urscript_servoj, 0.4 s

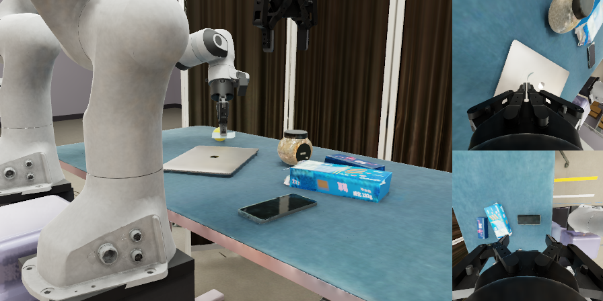R joints -1 -41 0 -152 1 113 44, 337 -251 324, 4 2 -100, -100 0 -4, 85. L joints 10 32 -7 -107 -20 119 7, 564 219 76, -27 -37 -89, -52 -72 46, 3. Camera -277 -827 320, 62 76 -23, 77 -63 0
servoj([-0.0122, -0.7218, -0.0047, -2.6598, 0.0186, 1.9716, 0.7670]) # right
rq_move(0) # right
servoj([0.1752, 0.5618, -0.1160, -1.8594, -0.3408, 2.0786, 0.1233]) # left
rq_move(245) # left

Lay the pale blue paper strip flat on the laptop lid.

servoj([0.2313, 0.6290, -0.1369, -1.8280, -0.4248, 2.0050, 0.1575]) # left
rq_move(255) # left
